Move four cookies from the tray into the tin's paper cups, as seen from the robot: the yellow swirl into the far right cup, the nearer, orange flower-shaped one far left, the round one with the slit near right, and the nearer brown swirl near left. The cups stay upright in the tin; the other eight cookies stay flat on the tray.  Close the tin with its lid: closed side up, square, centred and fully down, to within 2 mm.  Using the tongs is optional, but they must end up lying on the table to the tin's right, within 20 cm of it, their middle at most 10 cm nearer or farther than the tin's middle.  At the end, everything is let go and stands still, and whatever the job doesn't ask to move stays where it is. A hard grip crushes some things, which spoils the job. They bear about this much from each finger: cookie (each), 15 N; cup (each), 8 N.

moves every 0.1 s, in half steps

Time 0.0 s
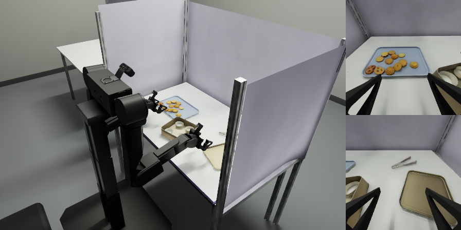C534 R553739544575536556560501420099e462736463 L484738635576535555559499420099e382736572

L505504505499506506500
R504498497 L512506508498514511500
R504498497 L518504523497520517491
L522506535498526523491
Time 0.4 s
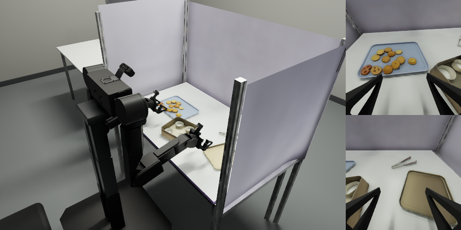C534 R553739544575536556560501420099e462736463 L486740636578544545550501413093e381734579

L525506538498528525489
L523514537499528527494
L524514534497528527490
L524516534497528527493
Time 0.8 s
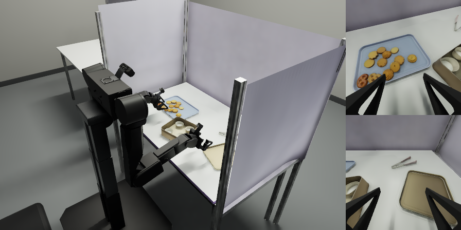C534 R553739544575536556560501420099e462736463 L491742641576560527530505405079e385729598

L525514536496528525490
L521518537495528527494
L521520539497526529491
L521518539497526529494
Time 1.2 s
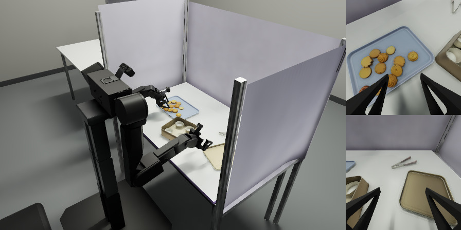C534 R553739544575536556560501420099e462736463 L495745646567574509507505400066e392722613

L520518535495526527485
L515518538494522525489
L509516529495514519495
L504518524498508514500
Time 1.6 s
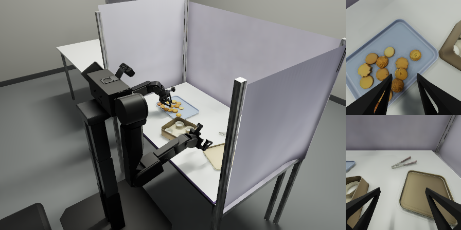C534 R553739544575536556560501420099e462736463 L499747651556582497492502400053e400714624

L502520514498508511500
L500520514498508511500
L505510517497508509500
L502502514499504504500
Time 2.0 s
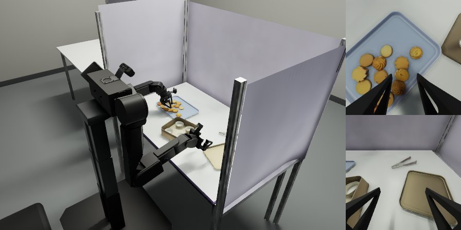C534 R553739544575536556560501420099e462736463 L500750652551586493486500401053e404711626

L500508512
L497514507501502504500
L495516505
L499506506
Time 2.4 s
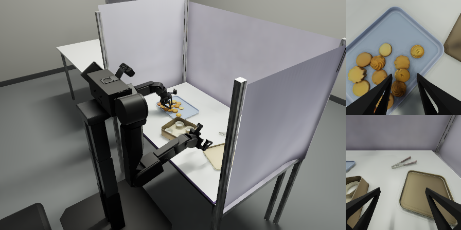C534 R553739544575536556560501420099e462736463 L499753652550586492485499401053e405710627

L503496508
L503496508
L501496506
L499498504
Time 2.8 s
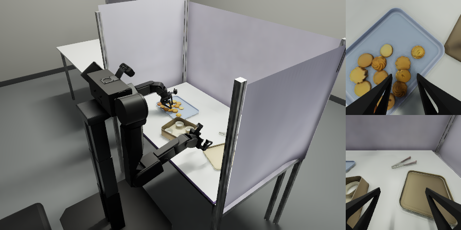C534 R553739544575536556560501420099e462736463 L500753653550586492485499401053e405710627

hold
hold
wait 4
L500506500
L498512502
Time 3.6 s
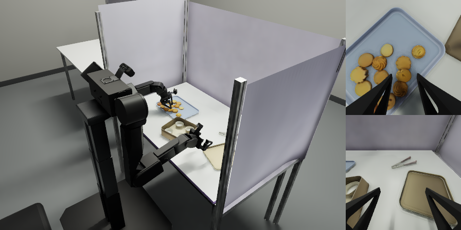C534 R553739544575536556560501420099e462736463 L500753653550586492485500401053e405710628

L496516503
L496516503
L498516502
L498516500
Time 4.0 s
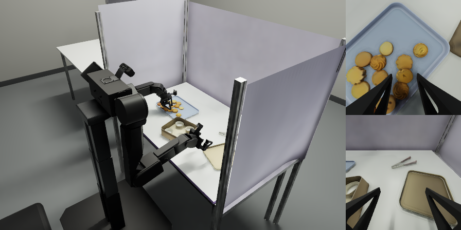C534 R553739544575536556560501420099e462736463 L499756654550586492485500401053e405710628

L498516500
L498516500
L498518498
L500512498
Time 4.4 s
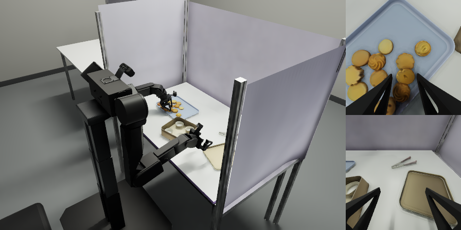C534 R553739544575536556560501420099e462736463 L499758654550586492485500401053e405709628

L502512498
L502516498
L501516496
L503510493
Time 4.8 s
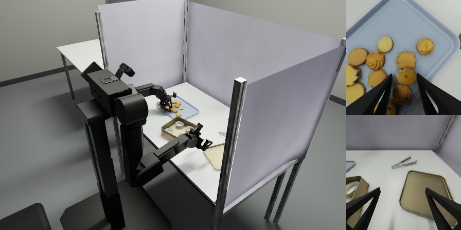C534 R553739544575536556560501420099e462736463 L498761655549587493485500401053e406709628

L505506493
L505504493
L503502493
L503500493
L505500493
L505500495
hold
hold
hold
L502500498
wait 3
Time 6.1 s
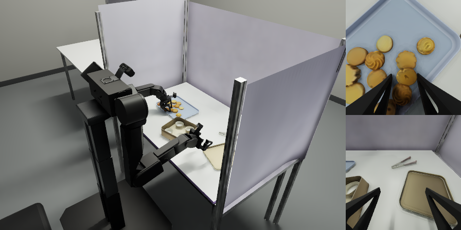C534 R553739544575536556560501420099e462736463 L498761655549587493485500401053e406709628

hold
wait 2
L503500495500500500495
L507500491500500500495
L507500491500500500495
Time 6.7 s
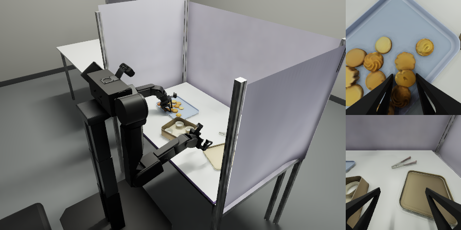C534 R553739544575536556560501420099e462736463 L499761654549587492485500401048e406710627

L505498495500500498495
L502496500500500498495
L500498500500500500495
L500498500500500500495
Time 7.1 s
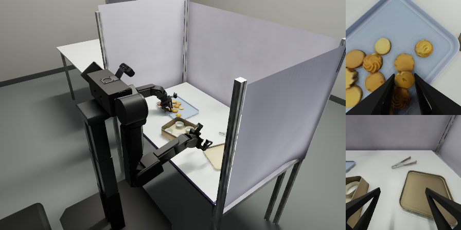C534 R553739544575536556560501420099e462736463 L499761654549587492485500401041e406710627

hold
hold
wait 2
L502494500
L506488499
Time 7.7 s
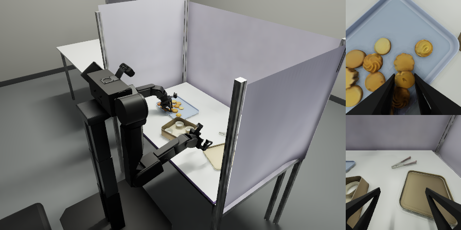C534 R553739544575536556560501420099e462736463 L499761653549587492485500401040e406710627

L507468495
L511448492
L518434473502504498500
L518436452502506502500
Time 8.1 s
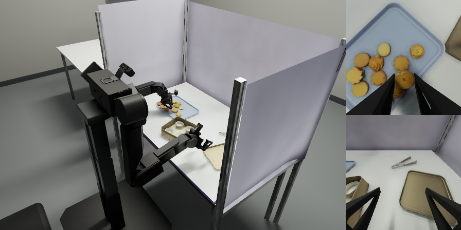C534 R553739544575536556560501420099e462736463 L500752651546589492484499401040e407711626

L525452431504510499500
L521478421502510502500
L512496419501510506500
L510498441501508504500
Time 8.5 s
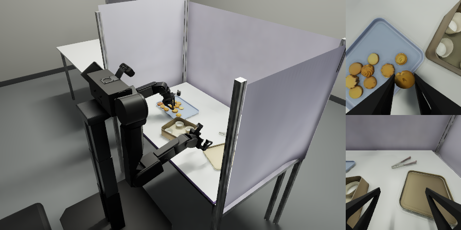C534 R553739544575536556560501420099e462736463 L504747638543590492479501402040e409714623

L512494441501510504500e504498501
L509496436501510506500e505494505
L509494425505514507500
L508492452505508505500
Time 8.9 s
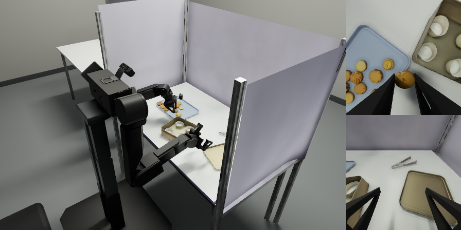C534 R553739544575536556560501420099e462736463 L506745626539592491474501403040e411714622

L512494441503508504500
L512496429501510506500e517492505
L514496416501512506500e522486508
L507496446505510507500
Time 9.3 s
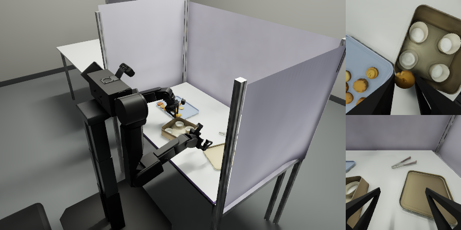C534 R553739544575536556560501420099e462736463 L508745612534593488468499405040e415714621

L511486458505508503500
L514486443505508505500e530484509
L521488419503512506500e542480507
L515486445505512503500
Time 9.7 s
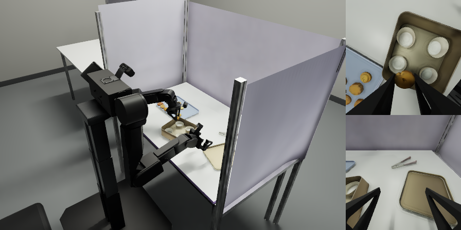C534 R553739544575536556560501420099e462736463 L510744601529595490464501407040e420712622

L514488449503510504500
L511492435501510508500e541482501
L519488420501512506500e551476503
L515486449506512501500
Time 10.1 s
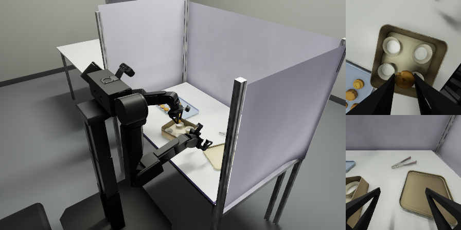C534 R553739544575536556560501420099e462736463 L513742589525596489459500409040e427710621

L514492449503508504500
L509500448503506508500e540478499
L514498443503510504500e547472502
L512494461505510503500
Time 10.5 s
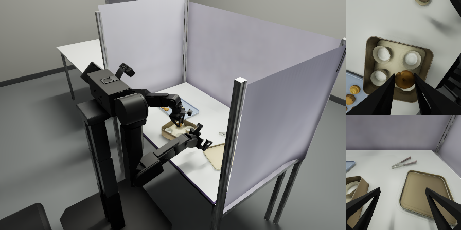C534 R553739544575536556560501420099e462736463 L514741580521597490455500411040e434706621

L504498479
L503510479e520474511
L502518486e521466519
L502516500509504503500
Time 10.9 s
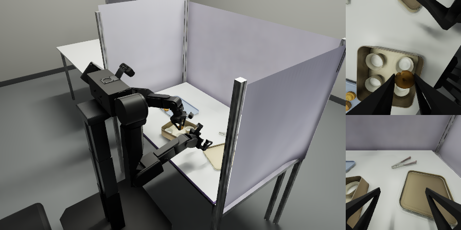C534 R553739544575536556560501420099e462736463 L516742573521597488452499412040e439703621

L497518507505500505500
L497520505
L499522506e515466518
L499524506e516460524
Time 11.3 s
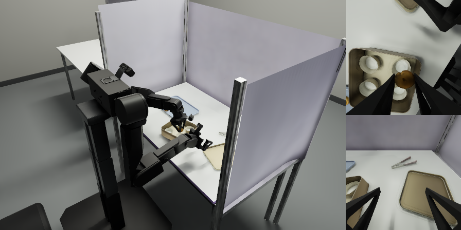C534 R553739544575536556560501420099e462736463 L516745570519597486452497413040e441701621

L498520523511502502500
L499516527507496503500
L495516519503496504500e497490509
L497512517e499490508
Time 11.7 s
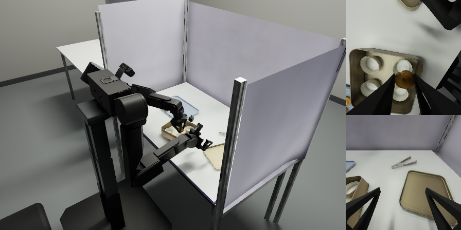C534 R553739544575536556560501420099e462736463 L516746571520597488451499413040e443698623

L495510519
L499504520
L499506518
L499504516
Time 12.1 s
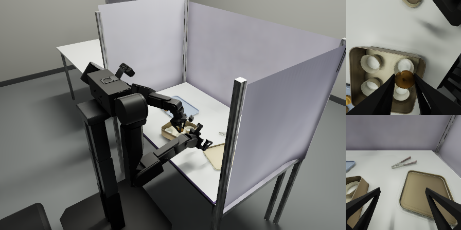C534 R553739544575536556560501420099e462736463 L516746572519598489452500412040e443697624

L497504509
hold
hold
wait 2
L502506500
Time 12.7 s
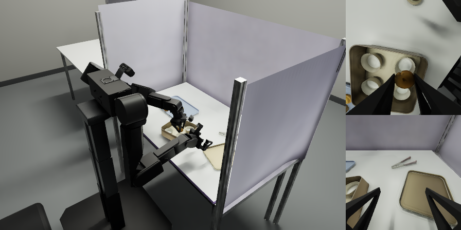C534 R553739544575536556560501420099e462736463 L516747573519598489452500412040e443697624

L502512500
L502516500e511484504
L499512496e514478508
L499508504
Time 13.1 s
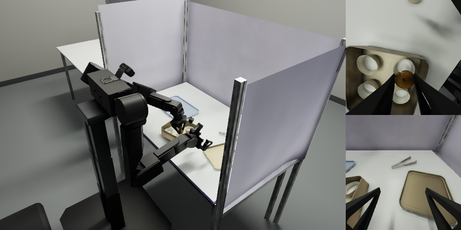C534 R553739544575536556560501420099e462736463 L516749573519598489452499412040e444695625

L501510506
L498518500
L498520498e508490501
L497520494e513486502
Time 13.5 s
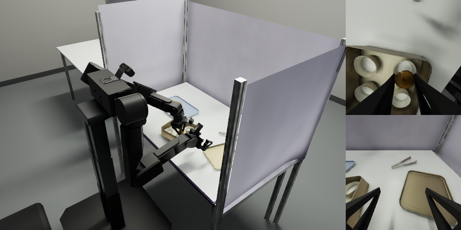C534 R553739544575536556560501420099e462736463 L516752572519598488452499412040e445694625

L498516500
L503508504
L500512498
L501514494
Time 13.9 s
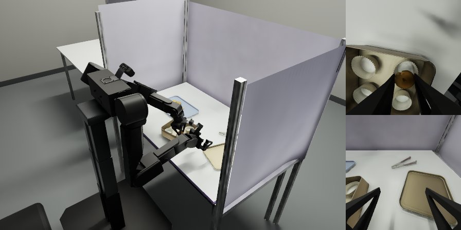C534 R553739544575536556560501420099e462736463 L516754573519598489453500412040e446692625

L498518490
L499514492e510494496
L497512492e510492498
L499504494
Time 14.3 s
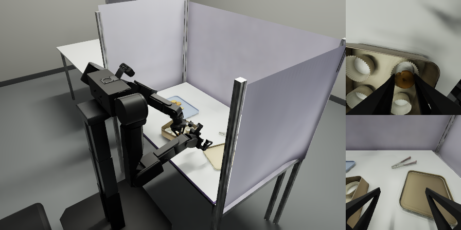C534 R553739544575536556560501420099e462736463 L515757573518598490453499412040e446692625

L506496499502502498505
L503498495500502500505
L501500494
L503498495
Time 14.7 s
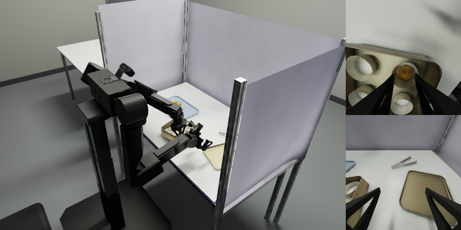C534 R553739544575536556560501420099e462736463 L516757573518598490453500412044e447692625

L503498493
L503498493
L501498496
hold
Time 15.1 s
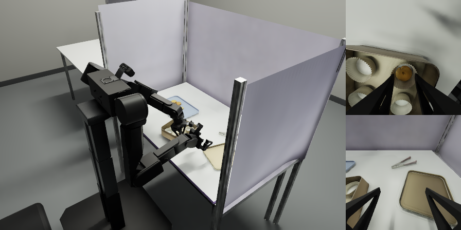C534 R553739544575536556560501420099e462736463 L516756573518598490452500412044e447691625

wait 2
L500488502
L499476504
L500450512500498498500
L498430513
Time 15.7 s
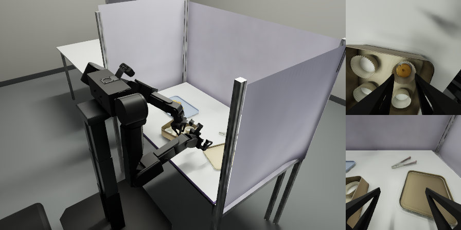C534 R553739544575536556560501420099e462736463 L516751573517598490452499412044e447689626

L499436541499492494511
L495456566499484494511
L488480559500484498507e472470535
L488492559500486498500e473472533
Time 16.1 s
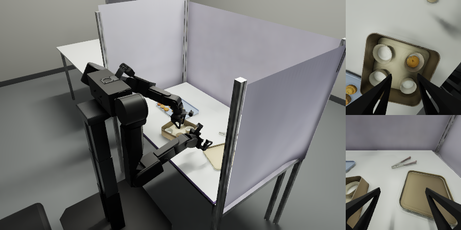C534 R553739544575536556560501420099e462736463 L515744583520598491461499408054e442684632

L491496566503488495500
L483508578500482498500
L484508562500484500500
L488506561500484500500
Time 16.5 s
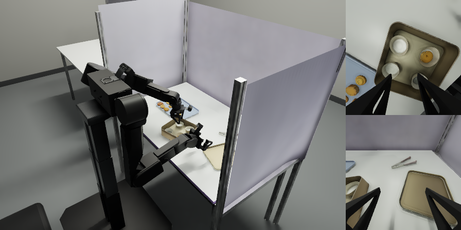C534 R553739544575536556560501420099e462736463 L514744595523597494469501405055e437681637

L489510567500482498500
L484512586500478500500
L481514568498482502500
L485514564498482500500
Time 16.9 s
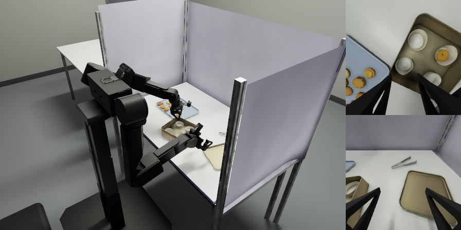C534 R553739544575536556560501420099e462736463 L513744607524597496480501402055e432680640

L485514567498482498500
L482516584500478500500
L481514568500482502500
L485512564498482500500
